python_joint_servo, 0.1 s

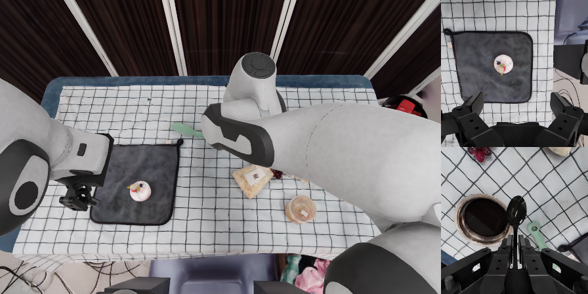R joints 2 17 17 -123 0 151 103, 583 -46 152, 17 15 -98, -75 66 -3, 8. L joints 0 -41 0 -154 0 112 45, 325 252 309, -2 0 -100, -100 1 2, 85. Camera 191 -25 842, 39 1 -92, 3 -100 1
right.servo_j([0.034, 0.302, 0.292, -2.150, 0.005, 2.644, 1.805])
right.gripper.move(0.008)
left.servo_j([0.003, -0.713, 0.006, -2.680, 0.007, 1.953, 0.793])
left.gripper.move(0.085)

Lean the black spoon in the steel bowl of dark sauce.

right.servo_j([0.004, 0.451, 0.296, -2.006, 0.032, 2.661, 1.742])
right.gripper.move(0.000)
